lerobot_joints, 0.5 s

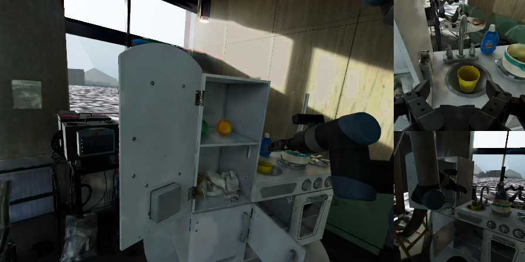R joints -218 -66 150 -236 -79 -6, 489 -150 594, 80 -38 -46, -42 -91 1, 85. Camera 143 510 780, 78 -59 -21, -59 -80 8
{"j1.pos": -217.8, "j2.pos": -65.8, "j3.pos": 149.6, "j4.pos": -236.2, "j5.pos": -79.0, "j6.pos": -6.3, "grip.pos": 100}

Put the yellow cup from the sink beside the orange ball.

{"j1.pos": -222.9, "j2.pos": -63.9, "j3.pos": 150.6, "j4.pos": -237.1, "j5.pos": -76.7, "j6.pos": -8.9, "grip.pos": 100}
